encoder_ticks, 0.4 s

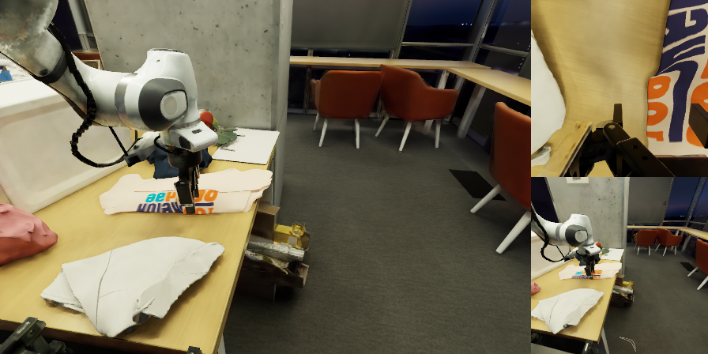R joints 19 50 -18 -89 18 135 67, 689 38 40, -3 -1 -100, 96 29 -3, 63. Camera 199 -248 447, 83 17 -52, 21 -98 1
2260,2622,1840,1037,2257,3580,2805,63

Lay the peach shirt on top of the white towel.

2250,2656,1851,1058,2276,3608,2809,64
